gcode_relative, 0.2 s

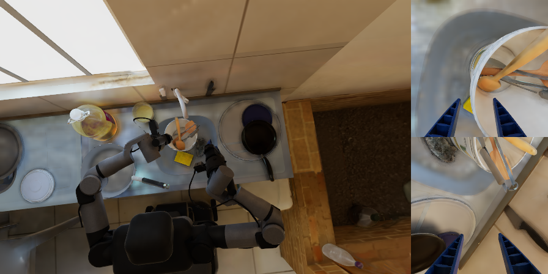R 400 -292 350, 61 0 -79, 67 53 52, 45. L 464 -38 209, 25 -11 -96, 26 -95 18, 40. Camera 280 -240 1453, 14 -2 -99, -10 -99 0

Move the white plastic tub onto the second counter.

T1 G91 G1 X0.0 Y0.0 Z0.0 A0.0 B0.0 C0.0 S46.3
T2 G91 G1 X4.6 Y-3.1 Z-21.1 A0.3 B-0.2 C0.0 S39.6
